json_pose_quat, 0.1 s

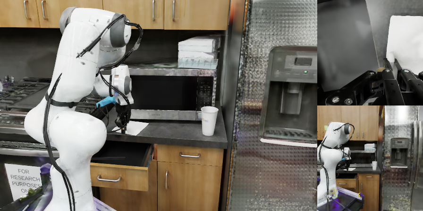R 507 266 16, 1 1 -100, 97 26 1, 9. Camera -383 -598 608, 76 55 -35, 59 -81 0
{"arm": {"position": [0.507, 0.266, 0.016], "rotation": [0.003, 0.610, 0.792, 0.006], "gripper": 0.009}}

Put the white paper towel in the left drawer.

{"arm": {"position": [0.496, 0.260, 0.024], "rotation": [-0.001, 0.607, 0.795, 0.002], "gripper": 0.000}}
